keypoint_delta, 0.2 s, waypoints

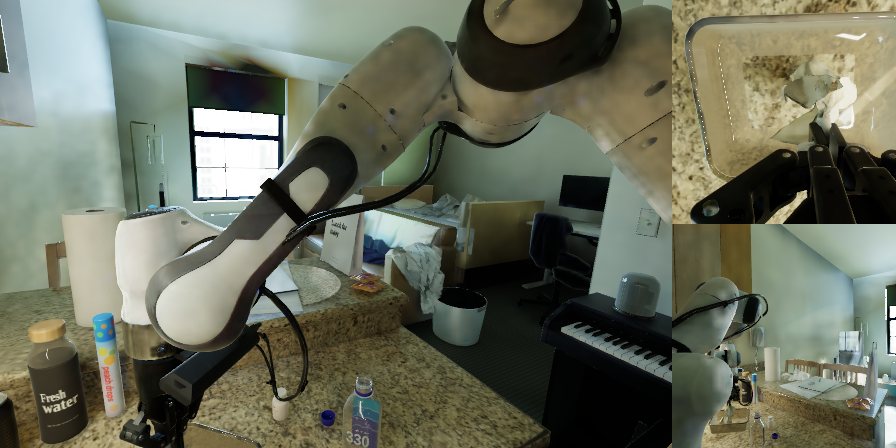R -220 413 395, 2 100 -1, -33 0 -94, 9. Camera 539, 1 19 98, 100 -3 0

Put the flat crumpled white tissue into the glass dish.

R514517521494501493501501508
